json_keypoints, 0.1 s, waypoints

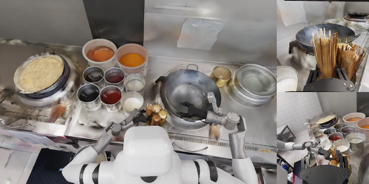R 327 -203 473, 38 92 -12, 87 -40 -29, 72. L 417 -50 225, 51 -84 -17, -85 -52 1, 39. Camera -93 42 1293, 54 -2 -84, -3 -100 1
{"right": {"points": [280.9, -312.7, 486.6, 287.2, -184.4, 485.7, 366.8, -221.2, 459.4]}, "left": {"points": [356.0, 51.6, 245.4, 391.9, -65.1, 225.8, 442.5, -34.4, 225.0]}}

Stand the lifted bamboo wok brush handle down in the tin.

{"right": {"points": [281.1, -312.9, 486.5, 286.9, -184.4, 485.8, 367.2, -221.3, 459.1]}, "left": {"points": [360.3, 52.9, 234.8, 409.8, -54.7, 213.0, 427.1, -44.7, 212.4]}}
